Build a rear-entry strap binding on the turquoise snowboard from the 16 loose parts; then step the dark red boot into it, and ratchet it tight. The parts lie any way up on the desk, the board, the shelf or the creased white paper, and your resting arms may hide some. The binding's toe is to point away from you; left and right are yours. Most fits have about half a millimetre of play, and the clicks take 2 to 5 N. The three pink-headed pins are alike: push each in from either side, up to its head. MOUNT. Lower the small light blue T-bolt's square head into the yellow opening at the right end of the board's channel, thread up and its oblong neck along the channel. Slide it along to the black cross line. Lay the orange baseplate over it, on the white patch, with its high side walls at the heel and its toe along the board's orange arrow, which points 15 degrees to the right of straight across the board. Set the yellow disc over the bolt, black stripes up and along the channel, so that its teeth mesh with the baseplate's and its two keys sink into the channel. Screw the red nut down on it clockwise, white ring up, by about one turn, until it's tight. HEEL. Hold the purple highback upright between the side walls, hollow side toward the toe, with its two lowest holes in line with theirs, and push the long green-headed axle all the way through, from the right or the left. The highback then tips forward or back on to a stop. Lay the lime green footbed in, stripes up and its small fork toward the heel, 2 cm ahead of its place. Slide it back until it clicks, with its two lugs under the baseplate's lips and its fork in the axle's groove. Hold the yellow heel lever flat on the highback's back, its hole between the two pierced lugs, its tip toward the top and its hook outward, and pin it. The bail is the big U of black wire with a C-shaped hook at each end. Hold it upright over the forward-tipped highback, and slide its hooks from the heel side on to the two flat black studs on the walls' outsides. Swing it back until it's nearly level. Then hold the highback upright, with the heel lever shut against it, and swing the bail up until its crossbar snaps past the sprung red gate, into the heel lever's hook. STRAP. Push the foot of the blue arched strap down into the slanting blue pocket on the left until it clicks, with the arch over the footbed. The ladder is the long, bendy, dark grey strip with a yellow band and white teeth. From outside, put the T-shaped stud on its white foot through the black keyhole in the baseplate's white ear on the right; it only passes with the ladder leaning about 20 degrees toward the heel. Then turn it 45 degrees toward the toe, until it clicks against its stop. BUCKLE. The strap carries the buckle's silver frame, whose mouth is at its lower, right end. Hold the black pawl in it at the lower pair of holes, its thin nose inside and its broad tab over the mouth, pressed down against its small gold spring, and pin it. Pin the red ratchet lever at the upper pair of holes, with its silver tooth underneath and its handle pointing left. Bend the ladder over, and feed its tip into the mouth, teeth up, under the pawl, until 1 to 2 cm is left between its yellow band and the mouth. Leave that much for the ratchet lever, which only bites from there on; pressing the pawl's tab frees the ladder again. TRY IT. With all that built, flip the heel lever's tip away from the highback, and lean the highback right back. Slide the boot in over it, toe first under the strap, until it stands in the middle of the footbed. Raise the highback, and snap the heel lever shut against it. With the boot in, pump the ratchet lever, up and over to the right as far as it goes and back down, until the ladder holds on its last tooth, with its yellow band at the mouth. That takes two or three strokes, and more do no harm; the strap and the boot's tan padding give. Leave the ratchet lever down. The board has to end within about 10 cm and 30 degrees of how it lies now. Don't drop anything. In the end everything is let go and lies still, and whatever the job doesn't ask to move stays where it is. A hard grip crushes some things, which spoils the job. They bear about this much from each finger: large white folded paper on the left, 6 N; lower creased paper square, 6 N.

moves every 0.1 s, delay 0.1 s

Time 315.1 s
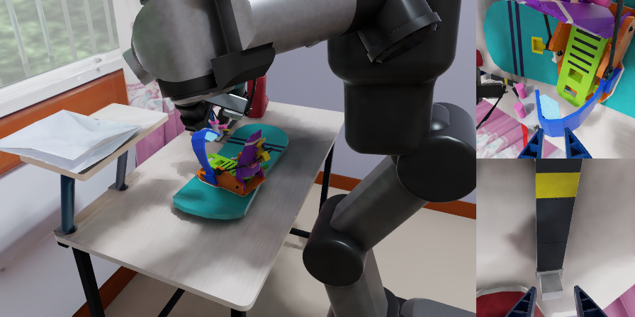C529 R497640580507581559405487530029e548550535 L482596463526575560473566430015e482522360

R502505502500500500471
R502502500500500500471
R501502499500500500484
R501502500500500500484
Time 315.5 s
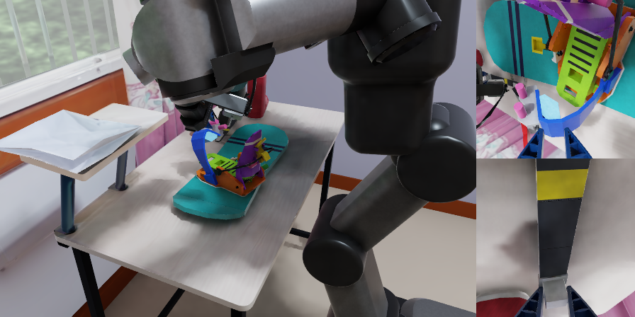C529 R498642582507581559405486530017e547551533 L482596463526575560473566430015e482522360

R501502499500500500484
R502502499
R502502499
R501501499
R501501499
R502502499
R502502499
R501501499
R501501499
R501494499
R501486499
